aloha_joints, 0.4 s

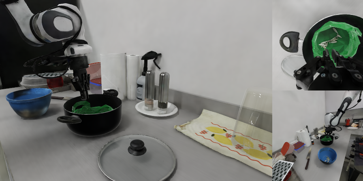R joints 11 21 -8 -129 -15 151 68, 552 14 142, 4 -14 -99, 79 61 -5, 16. Camera 239 -596 368, 68 68 -29, 71 -70 2
[0.189, 0.363, -0.137, -2.246, -0.254, 2.628, 1.191, 0.18]

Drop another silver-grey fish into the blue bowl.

[0.152, 0.469, -0.150, -2.167, -0.257, 2.678, 1.154, 0.19]
